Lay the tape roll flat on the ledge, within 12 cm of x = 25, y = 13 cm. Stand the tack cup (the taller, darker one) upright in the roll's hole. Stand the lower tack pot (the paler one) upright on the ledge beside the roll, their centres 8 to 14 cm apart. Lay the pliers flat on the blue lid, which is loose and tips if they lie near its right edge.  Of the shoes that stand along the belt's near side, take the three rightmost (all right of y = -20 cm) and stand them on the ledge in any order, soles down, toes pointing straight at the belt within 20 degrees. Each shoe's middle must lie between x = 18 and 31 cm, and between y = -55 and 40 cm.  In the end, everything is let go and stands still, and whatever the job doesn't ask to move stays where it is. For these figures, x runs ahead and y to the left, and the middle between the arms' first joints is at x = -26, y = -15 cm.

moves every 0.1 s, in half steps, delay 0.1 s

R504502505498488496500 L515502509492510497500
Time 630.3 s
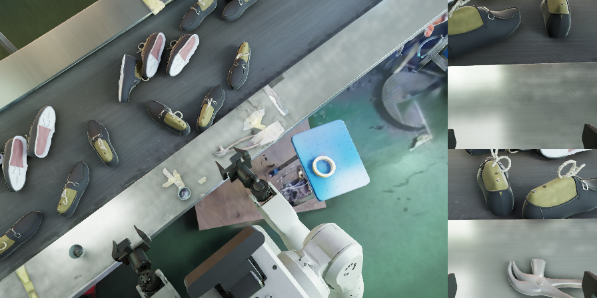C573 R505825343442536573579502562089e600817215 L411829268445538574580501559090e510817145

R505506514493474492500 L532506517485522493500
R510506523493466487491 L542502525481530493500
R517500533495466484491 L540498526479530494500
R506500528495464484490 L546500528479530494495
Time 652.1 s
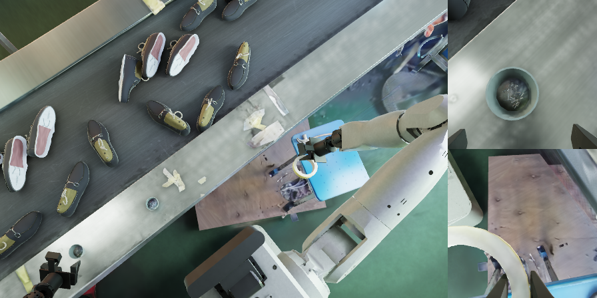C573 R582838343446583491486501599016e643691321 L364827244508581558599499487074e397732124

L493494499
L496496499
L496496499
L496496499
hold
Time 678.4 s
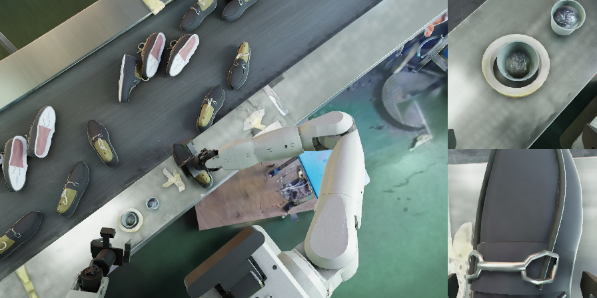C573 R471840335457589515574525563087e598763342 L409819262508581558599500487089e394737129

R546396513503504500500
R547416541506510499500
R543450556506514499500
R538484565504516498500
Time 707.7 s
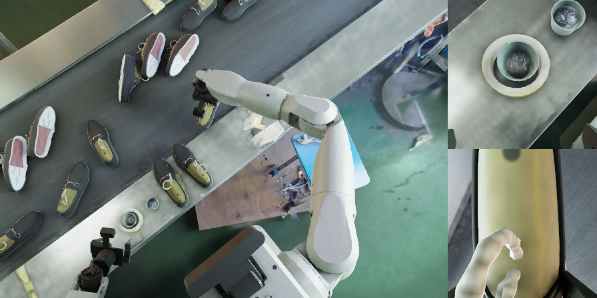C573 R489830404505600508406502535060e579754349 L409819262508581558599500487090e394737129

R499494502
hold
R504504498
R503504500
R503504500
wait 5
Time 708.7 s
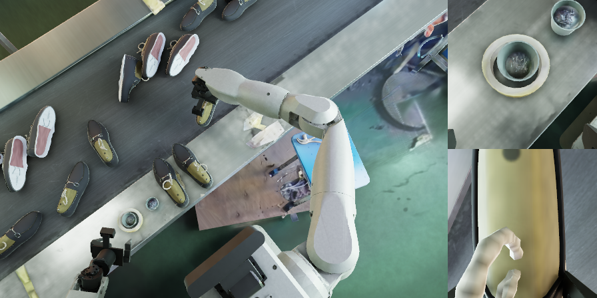C573 R488828405504600508406501535060e580753349 L409819262508581558599500487090e394737129

hold
R503494480500488500490
R509488459500474500490
R514484443500464500490
R515482441502462501490
R517482442502462501490
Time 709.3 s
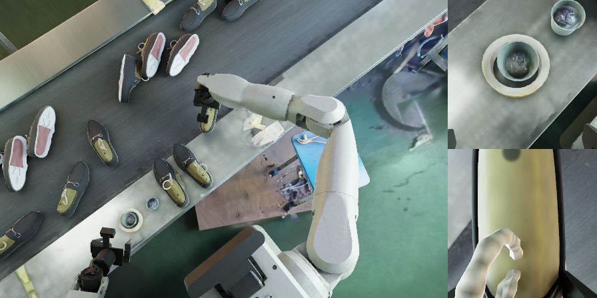C573 R490827396503600508402502517060e586752349 L409819262508581558599500487090e394737129

R517482442502462501490
R515486441502462501490
R516490439502462501490
R516492439502462501490
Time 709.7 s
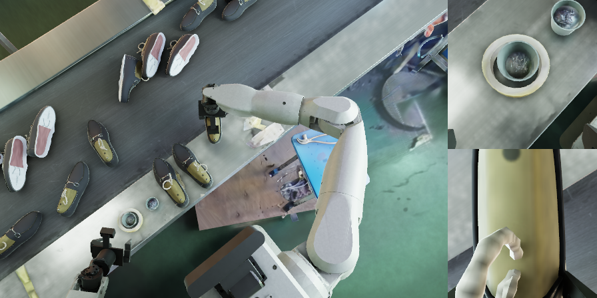C573 R494825383500600508400501491060e595750348 L409819262508581558599500487090e394737129

R516494439502462501490e543502487
R518496438502462501490e541504486
R517500435499462502490
R521506430497462500490
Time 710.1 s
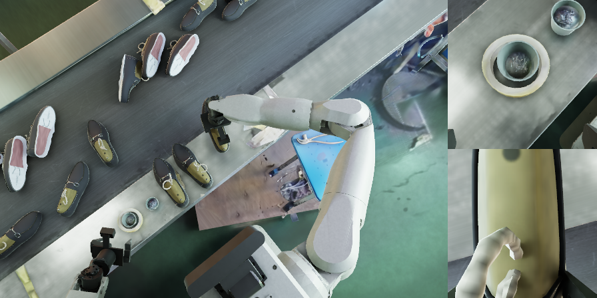C573 R497824372497600509407500464060e603749346 L409819262508581558599500487090e394737129

R520504435500462500490
R517514442500468500490
R515522448498472499490
R510520467498484499490
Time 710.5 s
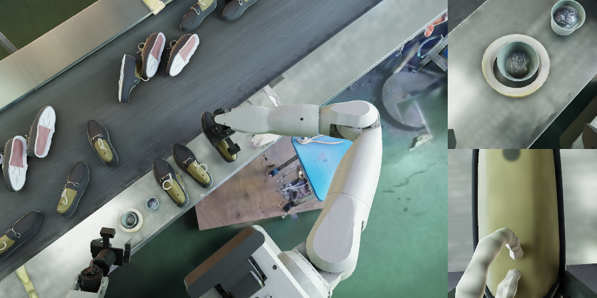C573 R500826360495600507418500443060e608748344 L409819262508581558599500487090e394737129

R504528485495494496490
R496530499491500495490
R494526501494500495490
R492524501491500493490
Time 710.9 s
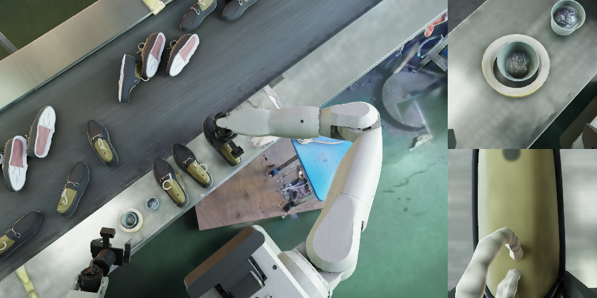C573 R503831359498600503420500440060e608750343 L409819262508581558599500487090e394737129

R486520495486498492490
R486520495486498492490
R489514501491498493490
R490512503491498493490
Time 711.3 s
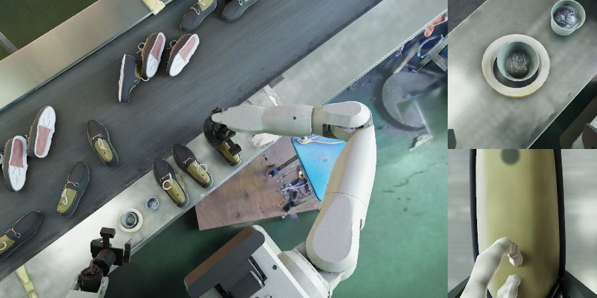C573 R502834360503600496420500440059e604751345 L409819262508581558599500487090e394737129

R490512503492498494490
R489512501492500494490
R489512501491500493490
R491508498494498495490
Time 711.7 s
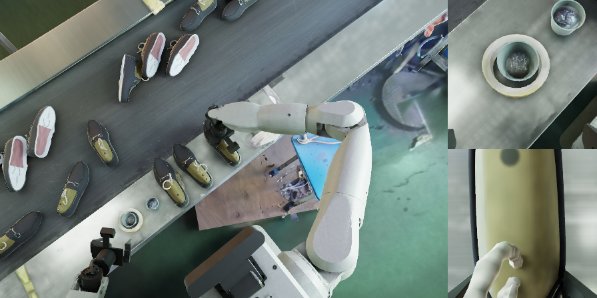C573 R502837361508599490420500440059e600752346 L409819262508581558599500487090e394737129

R491502498
R492498494
R494498495
R494500495
R494498495
R495498496
R496498499
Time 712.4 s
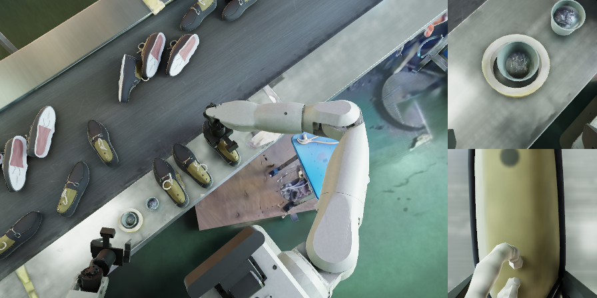C573 R501838361510599488420501440059e597753346 L409819262508581558599500487090e394737129

R498500499
hold
hold
hold
R500500500500500500530
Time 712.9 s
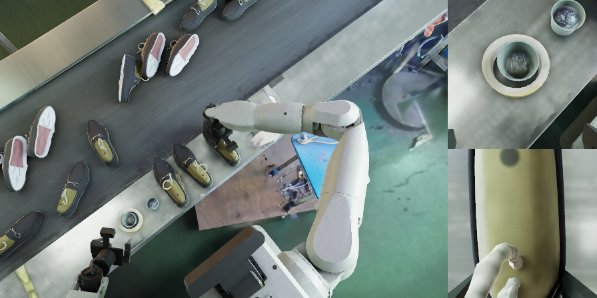C573 R501837361510599489421501439059e597752346 L409819262508581558599500487090e394737129

R500500500500500500530
R500500500500500500527
R508510496498502499508
R508488496
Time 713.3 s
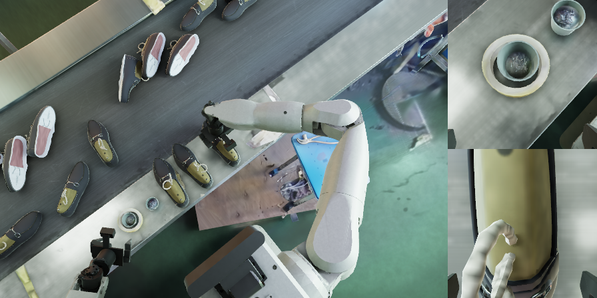C573 R499835362508599490421500439087e597752347 L409819262508581558599500487090e394737129

R504460501
R506418502
R507388508
R532384497
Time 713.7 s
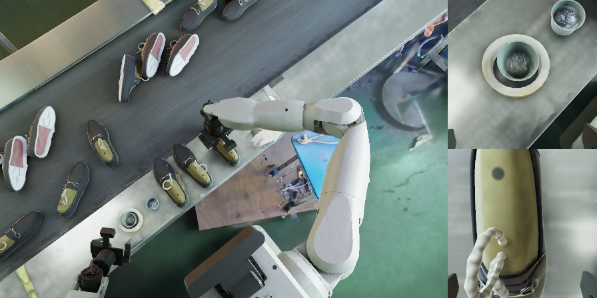C573 R499827358510599487421500438087e598748347 L409819262508581558599500487090e394737129

R553396483
R560424475
R552446482
R530476490
